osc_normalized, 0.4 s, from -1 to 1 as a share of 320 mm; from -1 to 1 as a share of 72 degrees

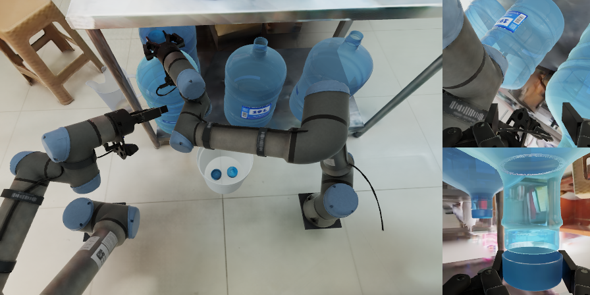R 547 168 605, 88 44 -17, -44 90 0, 57. L 274 154 551, 60 -66 -44, 34 72 -61, 67. Camera -167 -26 1181, 43 -2 -90, -5 -100 0

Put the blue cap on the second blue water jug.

[0.001, 0.000, -0.013, 0.000, 0.000, 0.000, 0.09, 0.000, 0.000, 0.000, 0.000, 0.000, 0.000, -0.55]
